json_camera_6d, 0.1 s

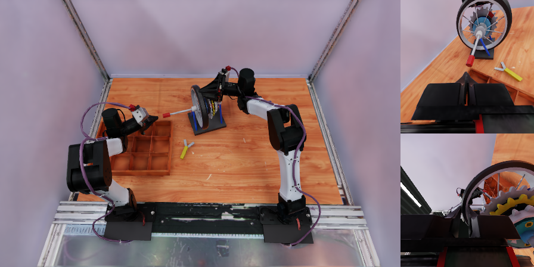R 6 -175 938, -98 -15 11, 1 56 83, 17. L -195 -67 977, 80 -44 40, 55 82 -18, 0. Camera 936, -2 -51 -86
{"right": {"position": [0.006, -0.175, 0.938], "rotation": [0.180, -0.816, 0.549, 0.006, 0.559, 0.829], "gripper": 0.017}, "left": {"position": [-0.195, -0.067, 0.977], "rotation": [0.246, -0.366, -0.897, 0.546, 0.817, -0.184], "gripper": 0.000}}

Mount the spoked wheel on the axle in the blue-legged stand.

{"right": {"position": [0.006, -0.175, 0.938], "rotation": [0.180, -0.817, 0.548, 0.006, 0.558, 0.830], "gripper": 0.000}, "left": {"position": [-0.195, -0.066, 0.973], "rotation": [0.072, -0.554, -0.830, 0.557, 0.712, -0.427], "gripper": 0.000}}
